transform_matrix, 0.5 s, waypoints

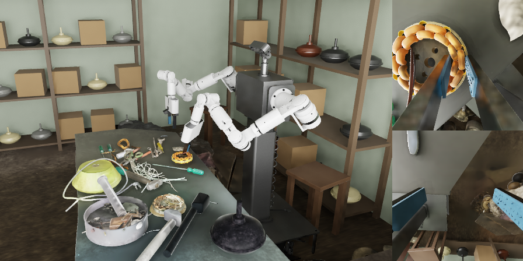R 412 -414 48, 1 3 -100, 3 -100 -3, 94. L 467 28 43, 20 -21 -96, -71 -71 1, 19. Camera 1035 1737 821, -32 -88 -34, -94 34 0
right matrix: 1.000 0.028 0.013 0.412 0.027 -0.999 0.026 -0.414 0.014 -0.026 -1.000 0.048; gripper: 0.094
left matrix: 0.679 -0.705 0.204 0.467 -0.673 -0.709 -0.212 0.028 0.294 0.007 -0.956 0.043; gripper: 0.019

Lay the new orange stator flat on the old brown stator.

right matrix: 1.000 0.029 0.013 0.412 0.029 -0.999 0.025 -0.414 0.013 -0.025 -1.000 0.048
left matrix: 0.724 -0.652 0.225 0.498 -0.622 -0.758 -0.197 0.094 0.299 0.003 -0.954 0.108; gripper: 0.000
